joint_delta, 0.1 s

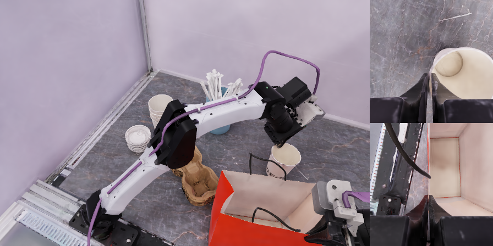R joints 19 61 73 -92 -48 -79, 107 -158 260, -13 74 -66, 98 21 5, 2. L joints -41 142 139 -52 6 7, 430 -90 123, 35 -46 -81, -77 -64 3, 5. Camera -119 -2 733, 61 27 -74, 41 -91 0

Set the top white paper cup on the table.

R498497497494490501498 L497493469526512513498
